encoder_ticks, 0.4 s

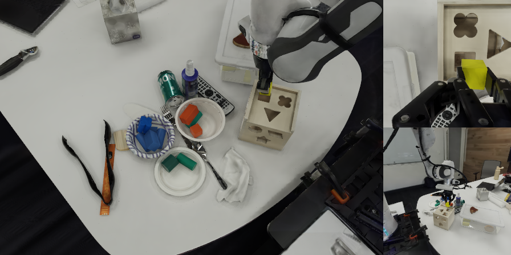R joints 5 20 0 -137 -15 149 -15, 465 27 193, -11 -14 -98, -55 84 -6, 30. Camera 219 508 918, 34 -30 -89, -65 -76 0
2102,2278,2051,489,1876,3748,1872,30

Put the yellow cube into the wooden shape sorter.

2097,2304,2044,495,1864,3763,1853,0
